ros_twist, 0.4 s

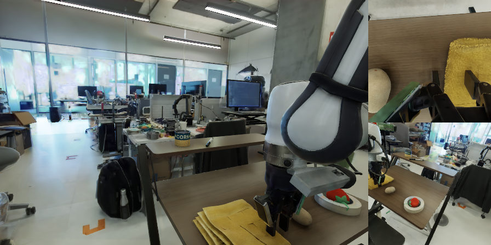R 505 127 21, -2 -2 -100, 2 100 -2, 40. Camera 237 499 341, 91 -39 -17, -39 -92 3

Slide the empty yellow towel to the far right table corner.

twist: {linear: {x: 0.000, y: 0.000, z: 0.001}, angular: {x: 0.01, y: 0.00, z: 0.00}}
gripper: {position: 0.036}
